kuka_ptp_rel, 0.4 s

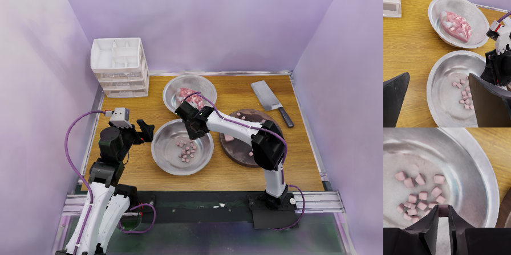R joints 52 115 92 -47 14 29, 288 26 87, 39 13 -91, 34 -94 2, 13. L joints -11 30 36 -19 4 -17, 251 236 247, 94 -25 -25, -17 -94 30, 86. Camera -169 45 965, 50 -1 -87, -1 -100 0

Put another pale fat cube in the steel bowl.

R: PTP_REL {A1 0.98, A2 1.37, A3 -1.74, A4 2.98, A5 0.06, A6 -0.18}
R: GRIP(0.0)
